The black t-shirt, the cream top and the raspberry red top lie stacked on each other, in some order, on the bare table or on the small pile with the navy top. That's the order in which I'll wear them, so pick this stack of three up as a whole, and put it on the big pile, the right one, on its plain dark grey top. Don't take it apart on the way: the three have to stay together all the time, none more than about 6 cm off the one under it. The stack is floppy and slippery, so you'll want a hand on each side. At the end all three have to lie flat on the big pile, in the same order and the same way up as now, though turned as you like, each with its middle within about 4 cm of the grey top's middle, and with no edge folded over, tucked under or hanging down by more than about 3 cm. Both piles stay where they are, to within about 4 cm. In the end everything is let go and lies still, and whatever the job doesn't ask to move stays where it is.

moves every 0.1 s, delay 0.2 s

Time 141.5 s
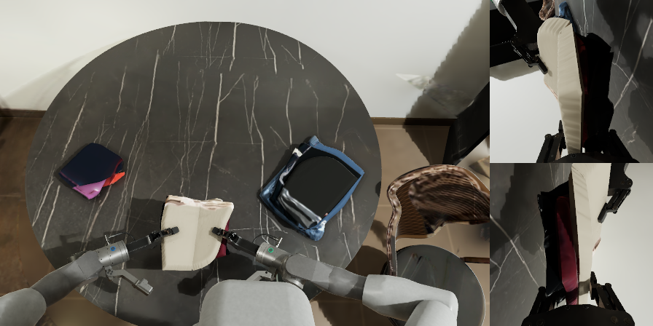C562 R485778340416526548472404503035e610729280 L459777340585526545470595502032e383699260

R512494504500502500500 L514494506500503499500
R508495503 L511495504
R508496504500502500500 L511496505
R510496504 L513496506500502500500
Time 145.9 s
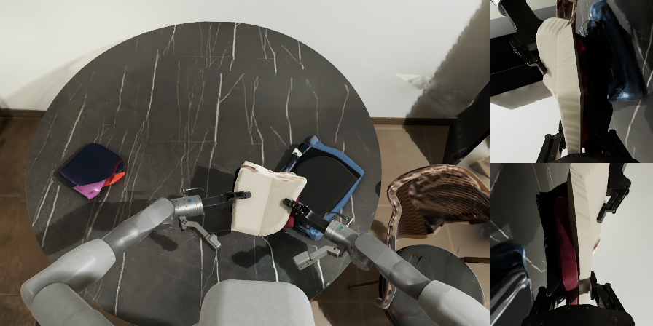C562 R537771360426526562473404508035e629714263 L511770365592526529471595508032e403722287

R510498505500501501500 L512498504
R512499505 L514499505
R514499506500501500500 L516499506499501499500
R514499506 L516499506
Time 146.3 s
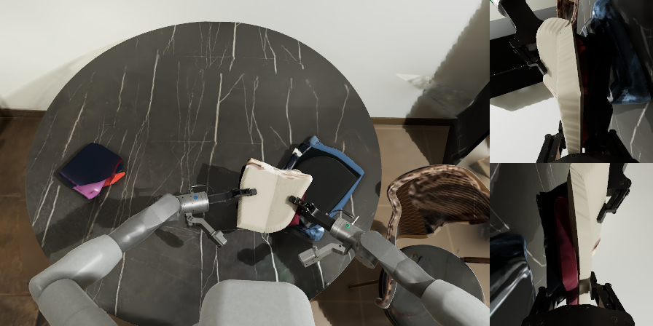C562 R541771362426526563473404508035e630714263 L515770367592526529471595508032e406724290

R514499506500501500500 L516499506500501500500
R510499505 L512499504
R510499505 L512499504
R512499505500501501500 L514499505500501499500
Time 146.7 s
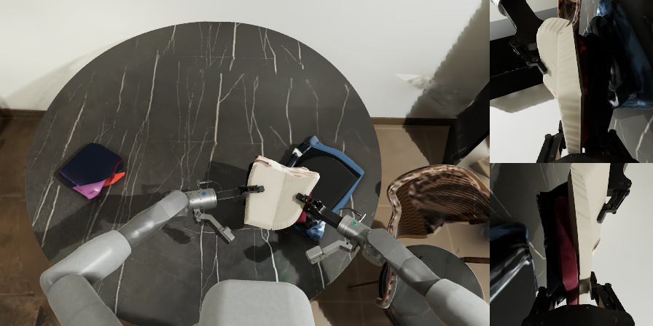C562 R546771364427526563473404508035e631713263 L521770369593526528471595508032e410725293

R514499506 L516499506
R514499506 L516499506
R514499506 L515499505500501500500
R510498505 L511499504
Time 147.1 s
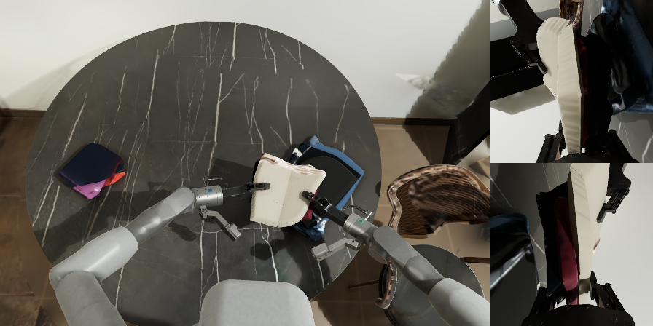C562 R551771366428525564473404508035e631712262 L525770372593525527472596509032e414726296

R510499505500501500500 L512499504
R512499506 L514500505
R514499506 L516499505499501500500
R514498507 L516499506
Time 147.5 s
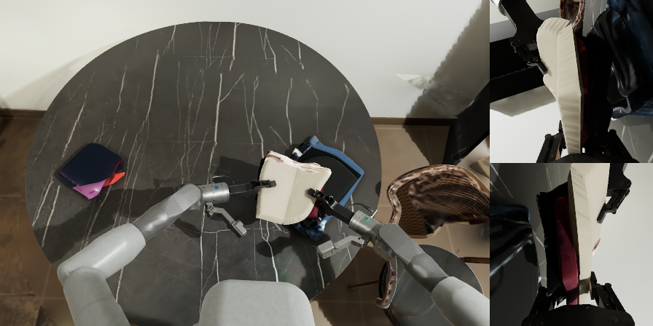C562 R556771368428526564473404508035e631711263 L530770374593525527472595509032e418727298

R514498507500501501500 L516499506
R510499505 L512499503
R509499505 L511499503
R512498506 L514499505500501500500
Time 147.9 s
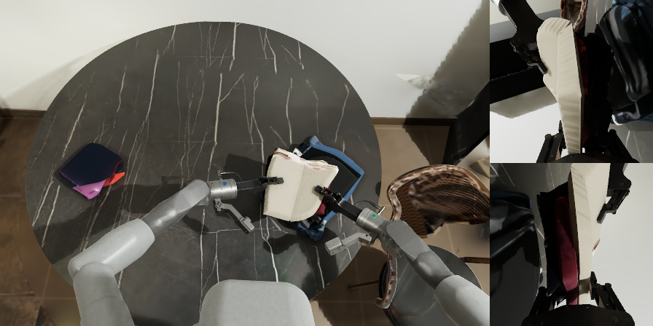C562 R561771370428526565473404508035e631711263 L535770376593526526471595509032e423728301

R514498507e499504498 L516499506
R514498507500501500500e499504498 L515499505
R513500506 L515500505
R510500504 L512501503
